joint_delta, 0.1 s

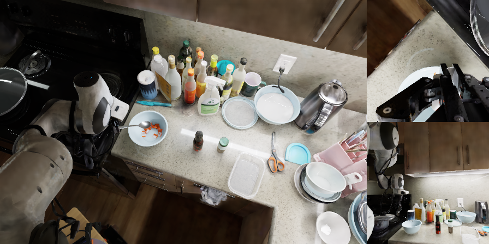R joints 13 12 22 -115 -4 128 61, 491 335 129, -1 2 -100, 39 92 1, 11. Camera 355 -148 1011, 34 29 -89, 64 -77 0

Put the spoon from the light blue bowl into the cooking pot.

R506453523537595388513489
